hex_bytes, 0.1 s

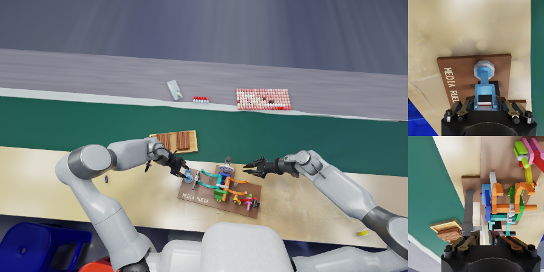R 204 1044 344, -68 72 17, -24 0 -97, 19. L -73 1145 349, 48 87 -14, 29 0 96, 37. Camera 1256, 1 90 45, 100 -1 0

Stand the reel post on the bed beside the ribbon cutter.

800800800800800800C7A8008008007FC7FE7F6FFF
